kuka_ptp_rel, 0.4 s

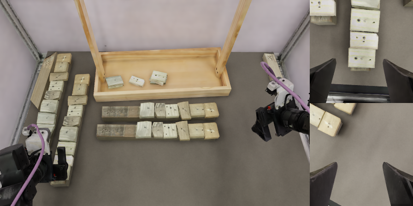R joints -18 73 65 -48 -31 -39, 312 -332 198, 60 35 -72, 51 -86 0, 80. L joints 18 36 30 -42 10 12, 191 345 117, 66 4 -75, 3 -100 -2, 86. Camera -20 6 875, 51 1 -86, 1 -100 -1

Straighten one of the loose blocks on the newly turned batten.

R: GRIP(80.0)
L: PTP_REL {A1 -0.56, A2 -0.05, A3 0.15, A4 -0.21, A5 -0.61, A6 -0.23}
L: GRIP(86.3)
